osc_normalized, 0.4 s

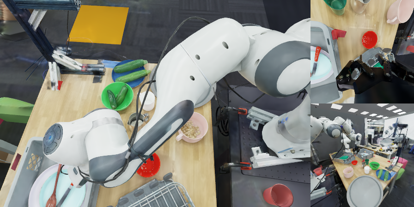R 600 231 175, -35 0 -94, -93 -7 35, 64. Camera 480 323 909, 6 -45 -89, -99 -14 0

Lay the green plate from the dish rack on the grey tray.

[-0.156, 0.317, 0.050, -0.012, 0.101, -0.125, -0.47]
